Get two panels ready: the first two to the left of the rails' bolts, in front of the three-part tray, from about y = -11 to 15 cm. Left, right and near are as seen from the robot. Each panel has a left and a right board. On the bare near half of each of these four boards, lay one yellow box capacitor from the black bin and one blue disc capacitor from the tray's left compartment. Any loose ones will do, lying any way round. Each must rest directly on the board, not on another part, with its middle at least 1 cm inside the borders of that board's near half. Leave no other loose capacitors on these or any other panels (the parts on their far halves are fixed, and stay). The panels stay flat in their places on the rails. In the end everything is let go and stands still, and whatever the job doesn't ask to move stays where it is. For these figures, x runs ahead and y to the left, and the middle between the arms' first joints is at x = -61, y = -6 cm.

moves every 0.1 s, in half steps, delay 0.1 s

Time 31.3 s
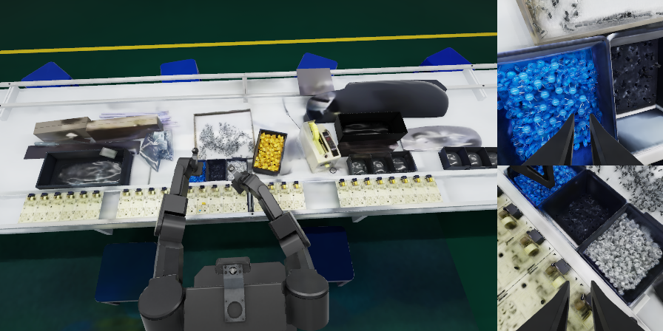C565 R483804378456580541569501573022e555781299 L433821393519597516598483487016e411762309

R584496548497526490500 L499496502
R587500547497526490500
R588500550496528488500
R587500547496526488500
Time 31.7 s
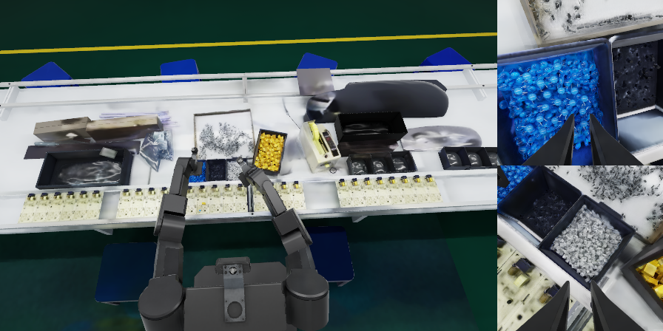C565 R495803386468583545579498561022e556779302 L433821393520597516598482488016e411762309

R584496548497526490500
R589498548497528490500
R588500545495526490500
R587500547496526488495
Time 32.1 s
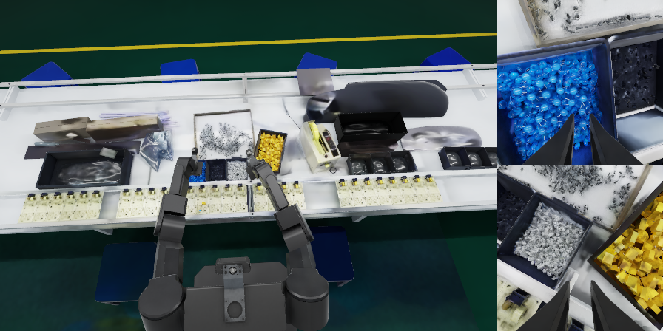C565 R507803394480586547588494547021e557775306 L433821393520597516598482488016e411762309

R588502550496528488495
R581504545495526490500
R578514548495524492500
R571520550496520492500
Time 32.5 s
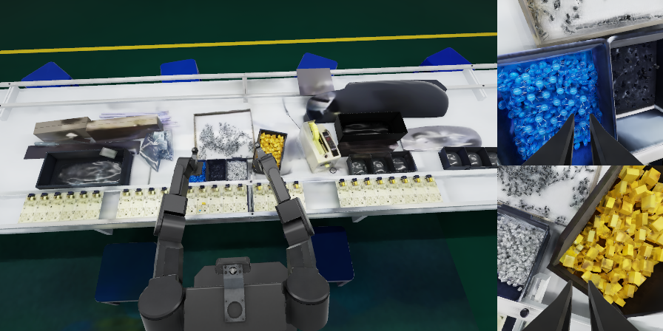C565 R518803404492588547593490534016e557770310 L433821393520597516598482488016e411761309

R556518534496514494500 Le494492504
R540522525495510496500 Le492490504
R534524528497510497500 L491500501
R534522528497510497500 L494500500
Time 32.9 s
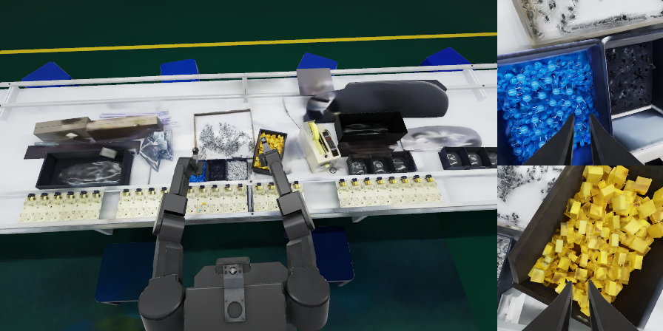C565 R526807410498588547595487528016e557765315 L433820394520597516598482487016e410761309

R519516522496506499500
R507512511
R507512509498504499500
R507510509
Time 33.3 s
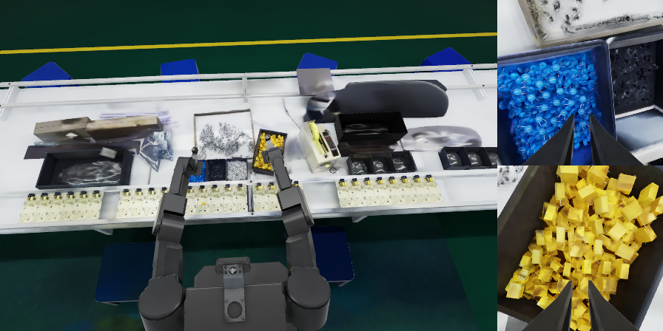C565 R528809413500589546596487525016e556761318 L433820394519597516598483488016e410760309

R507512509498504499500
R507508511
R504508512
R507508511499502497500
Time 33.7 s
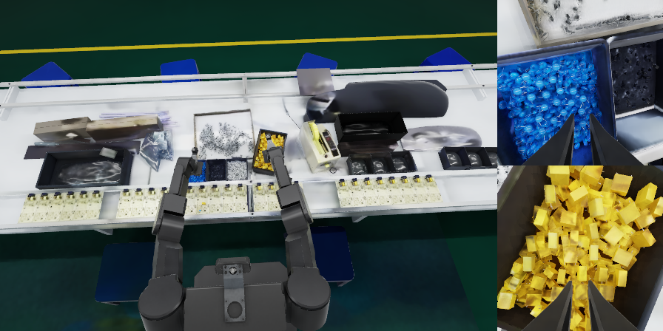C565 R529810416501589546596487523016e554759319 L433820394520597516598482488016e410760309

R507506505
hold
R499504497
hold
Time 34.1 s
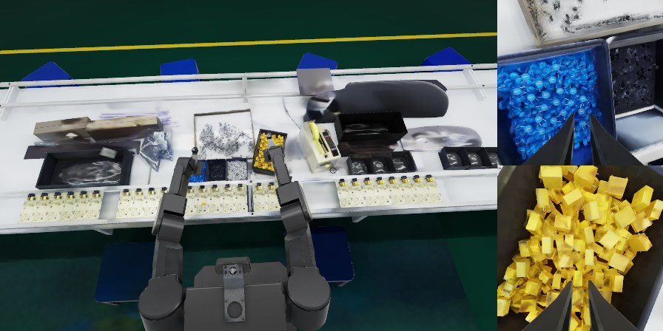C565 R530811416502589546596486523016e554758320 L433820394520597516598482488016e410760309

R499502497
R499502497
R498502499
R498502499
R496502499
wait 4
R501510503 L502510501
R502516507 L503516499
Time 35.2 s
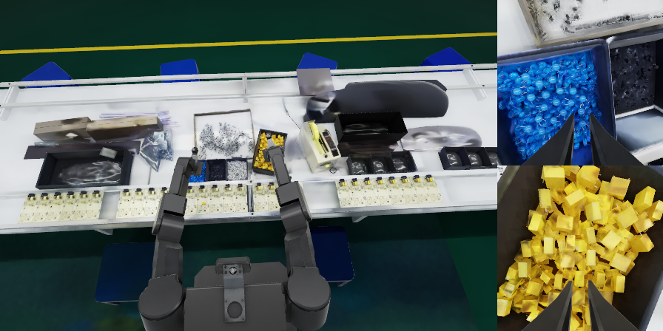C565 R529811417502589546596486523016e553758321 L433820394520597517598482488016e410760309

R502518505 L503518497
R502508507 L505518498
R504506508 L505518498
R502508505 L509516499
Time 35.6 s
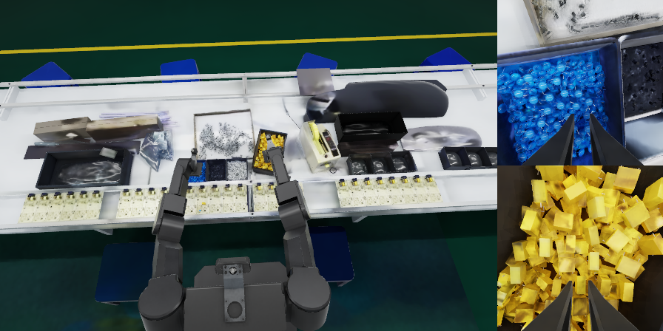C565 R530815417502589546596486523016e551756322 L432824394519597517598482489016e410760309

R503510503 L513512500
R501506503 L513512500
L511510498
R500496504 L510510495
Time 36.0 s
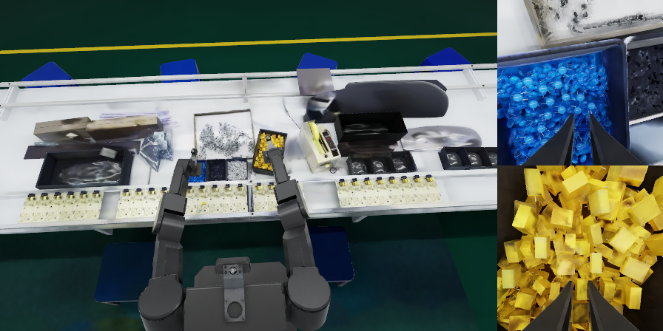C565 R530817417502589545596486523016e551755323 L432824394519596518598482489016e410760310

R500496504 L512510496
R500494504 L512510496
R500494504 L513510494
R501494503500500500492 L511510493497502501485
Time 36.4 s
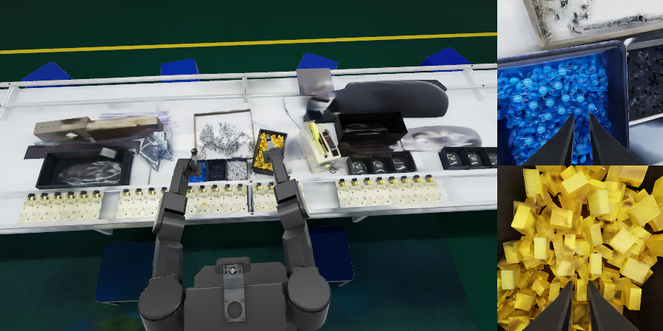C565 R530817417502589545596486523014e551755323 L433824394520596517598482488010e411759311

R501494503500500500492 L510506497498502499485
R499496504 L499506497
R500496504 L496506494
L496506494
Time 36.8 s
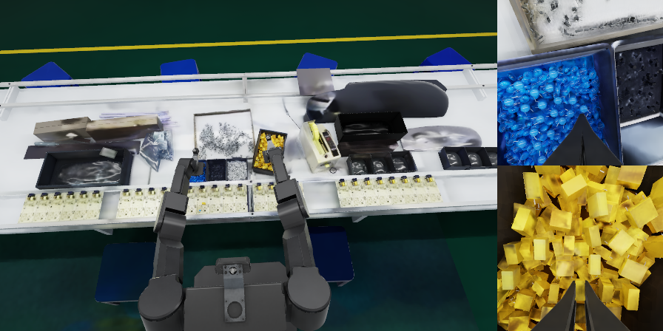C565 R530816418502589545596486523008e550754323 L434824395520596517598482488000e412759311

L497506497
R499504497 L497506497
R499504497 L498506495
L498506495
L497506497
L497506497
L497506497
L495506496
L498506495
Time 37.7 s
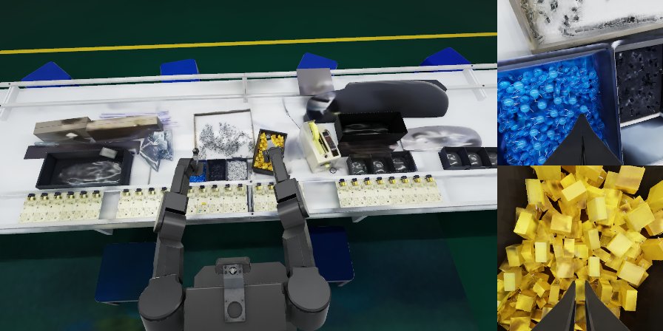C565 R530816418502589546596486523008e550754323 L434824395520596517597482487000e412759311

L498506495
L497506497
L498506495
L498506495
L497506497
R500486500 L499502497
R502474501 L496500499
R502462501503500503493 L498498499499500502514
R510464495502502505493 L498500499499498502514
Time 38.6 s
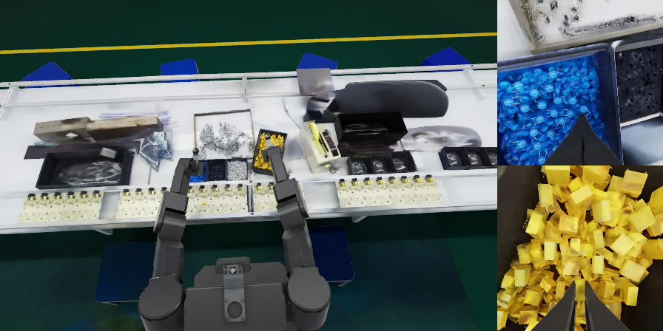C565 R526811417501590544596487525008e551755322 L433824395520597517598482488007e412759311

R519474494502502507494 L498500499500500500513
R533480497502504505494 L502496501
R534484500503506503494 L501496503
R525486496500504504494 L501496503
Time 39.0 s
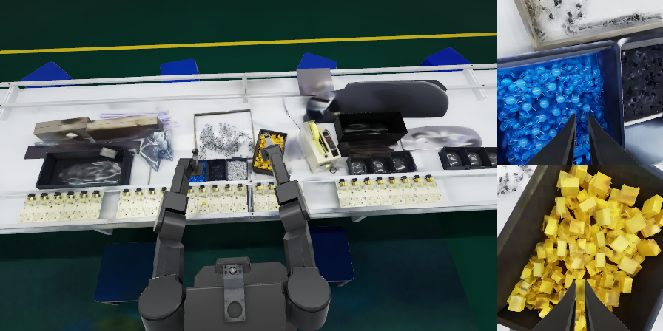C565 R527807417499589545596489525008e553757321 L433825394520597516598482489013e412759311

R522490493498502506494 L501496503
R527488495500504504494 L501496503
R532486495500506504494 L501496503
R529490496500504504494 L501496503
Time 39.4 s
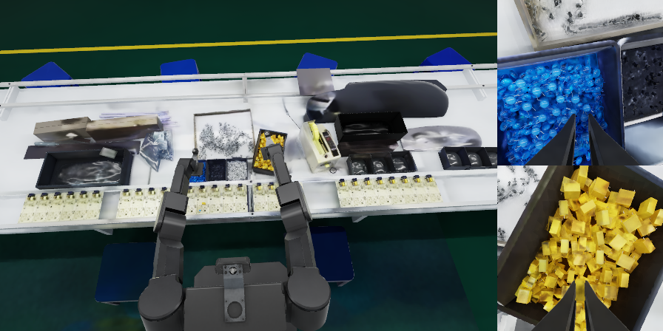C565 R526805415496590544596492525008e554758320 L433825394520597516598482489013e412759311

R526496499
R528500500
R526502499
R526502499
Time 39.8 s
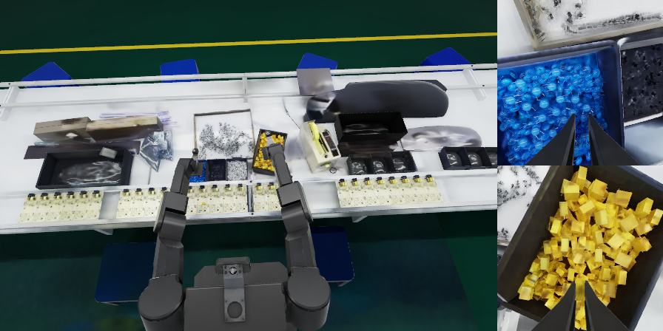C565 R527804415495590544597493525008e555759319 L433825394520597516598482488013e412759311

R524502498
R511502500
hold
hold
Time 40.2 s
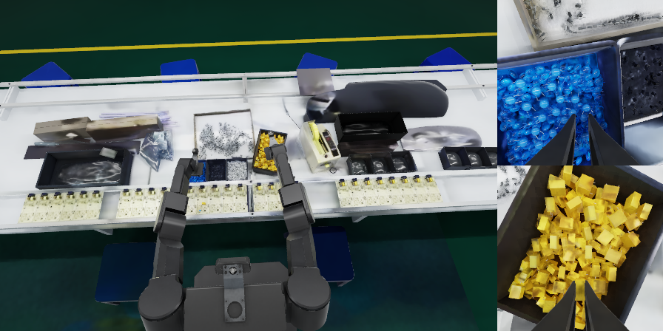C565 R530805415496590544597493523008e557759319 L433825394520597516598482488013e412759311

hold
L501500503
L504500506
L503500503
L503506499
L504504500500500500496
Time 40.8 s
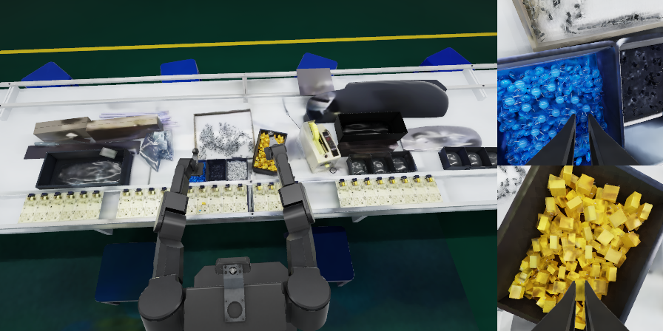C565 R530805415496590544597493523008e557759319 L433825394520597517598482488013e412759311

L504500501
L504500501
L504500501
L504500501
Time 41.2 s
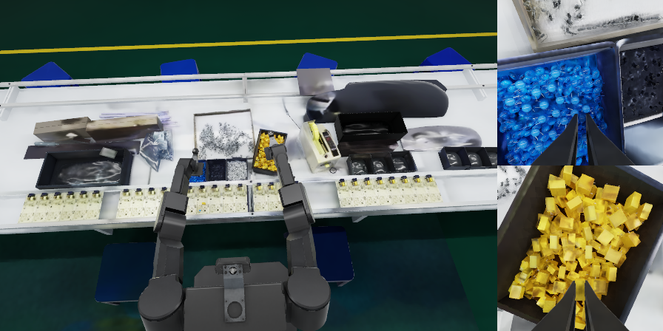C565 R530805415496590544597493523008e557759319 L433825395520597517598482488008e412759311

L504500501
L504500501500500500492
L504502500499500502492
L504502500499500502495
L504500500500502500495
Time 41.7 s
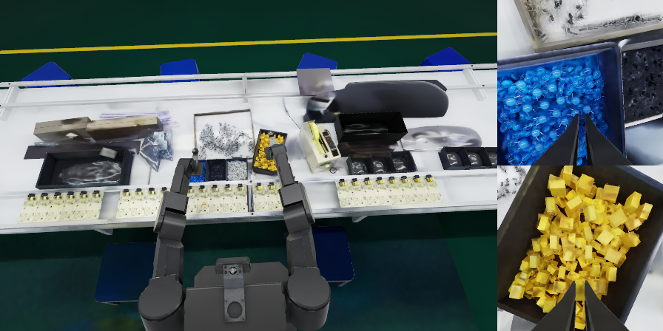C565 R530805415496590544597493523008e557759319 L433825395519597517598482489007e412759311

L504500500500500500495
hold
hold
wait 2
L502500501500502500514
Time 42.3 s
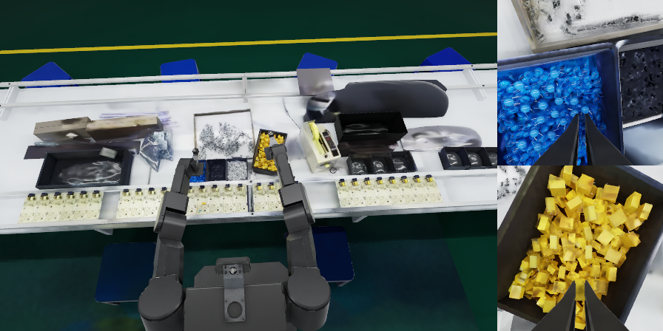C565 R530805415496590544597493523008e557759319 L434825395519597517598482489007e412759311

L502500501500502500507
L500500500500500500505
L492502499
L492500499
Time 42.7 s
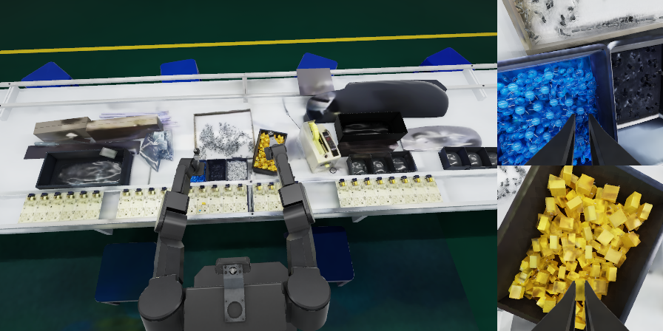C565 R530805415496590544597493523008e557759319 L435825395520597517598482488014e412759311

L492500499
L492500499
L490486503502496501500
L493472508504496500500
L489464524519490501500
L479466535530480500500
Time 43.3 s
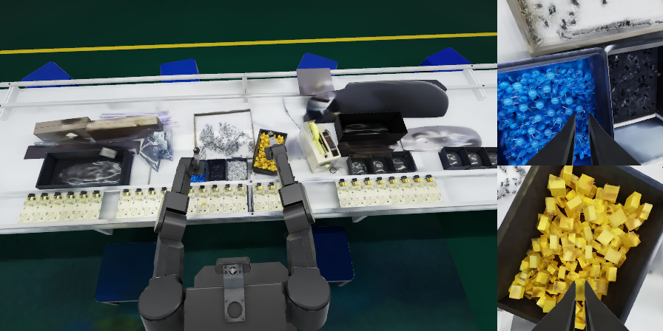C565 R530805415496590544597493523008e557759319 L434821397518596522598484491014e412760310

L483486522519488501500
L490502509
L491506512498496499500
L488508510
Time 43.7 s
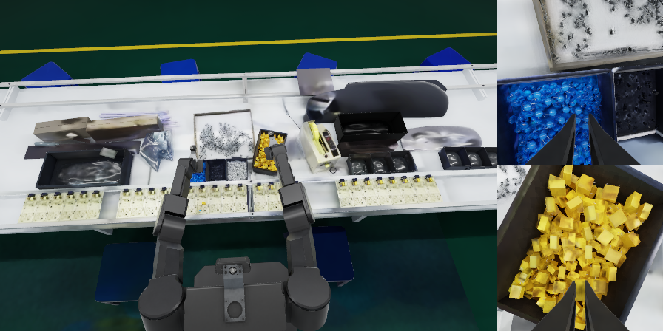C565 R530805415496590544597493523008e557759319 L431823399516594529599484497014e411761309

L497492514
L504486512
L504488508
L504488508
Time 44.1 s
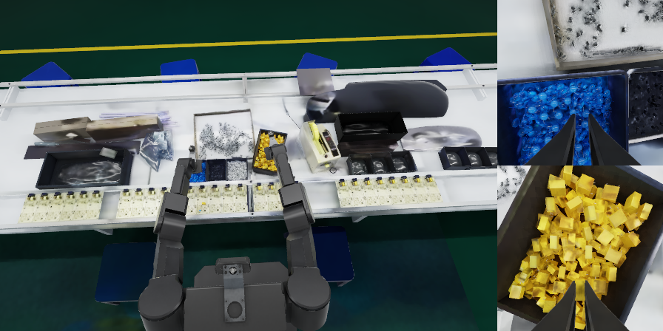C565 R530805415496590544597493523008e557759319 L431823400516595529599484497014e411760310

L503486510
L503486510
L501488509
L502490507
L499496502
L500500500
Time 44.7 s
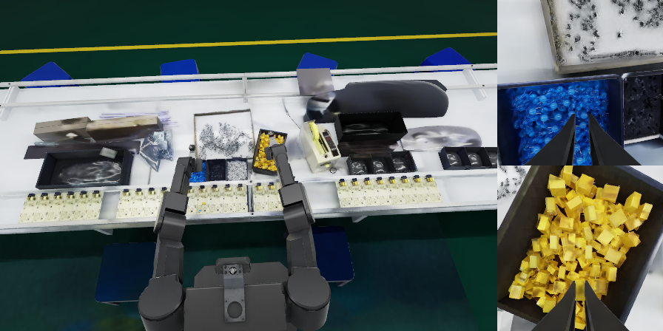C565 R530805415496590544597493523008e557759319 L431821401516594530599484497014e412759311

hold
L504508500
L507514498
L508516495
L506516496
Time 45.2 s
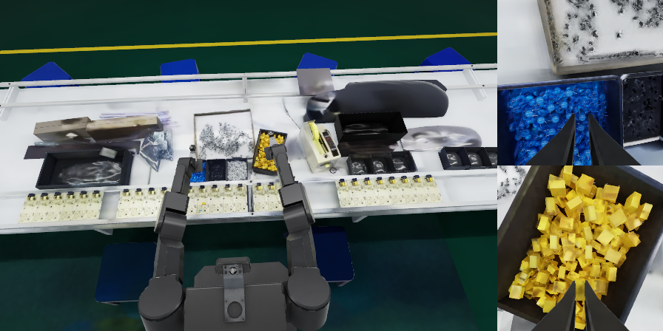C565 R530805415496590544597493523008e557759319 L432823401516594530599484497014e413759311

L501520496
L502520494
L500514496
L498508499
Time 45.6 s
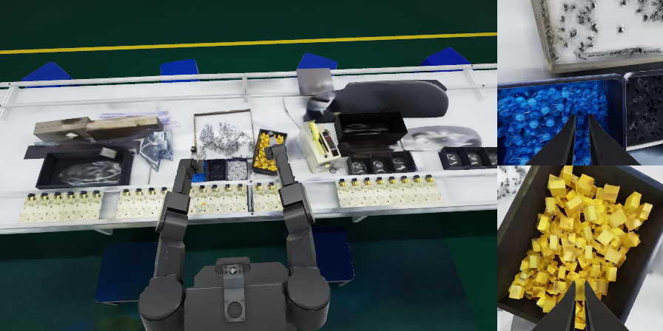C565 R530805415496590544597493523008e557759319 L433825401516594530599484497014e413759311

L498506499
L499506497
L499506497
L499506497
